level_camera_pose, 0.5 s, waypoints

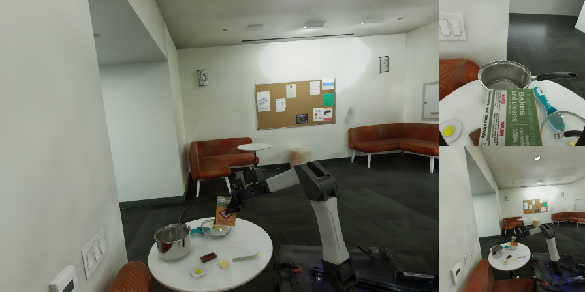R 1 446 1005, -94 30 15, 14 -7 99, 47. Camera 647, -1 14 99, 100 9 0
R500611501406530515514493599047

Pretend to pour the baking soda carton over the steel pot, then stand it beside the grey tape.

R514625496409541507508501600030
